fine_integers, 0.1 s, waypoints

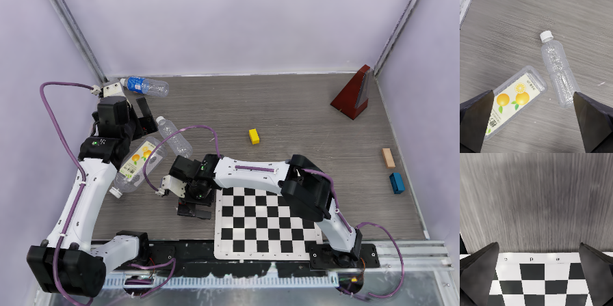R 158 119 45, 0 33 -94, 100 -4 -1, 88. L 330 306 242, 82 18 -54, 28 -95 11, 89. Camera -178 5 949, 50 3 -87, 0 -100 -3
15836,11868,4549,-20799,-19924,-3368,8773,33044,30590,24213,-26835,-4625,-14892,8900

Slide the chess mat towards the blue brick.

15512,11529,2297,-20542,-20169,-3645,8900,33053,30594,24232,-26829,-4626,-14902,8900
